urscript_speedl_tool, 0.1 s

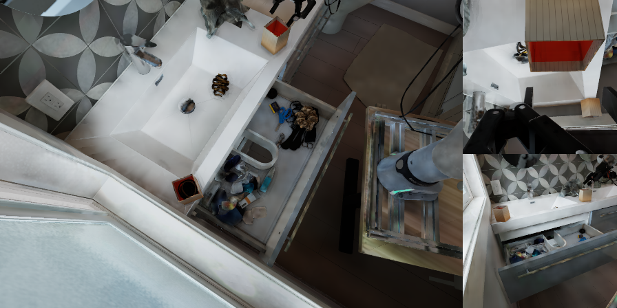R 161 624 681, -55 66 -50, 67 -1 -74, 75. Camera 751, -1 95 30, 100 1 0

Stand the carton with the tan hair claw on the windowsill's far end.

speedl(in_tool([0.034, -0.005, 0.010, -0.02, 0.00, -0.09]), a=5)
rq_move(0)
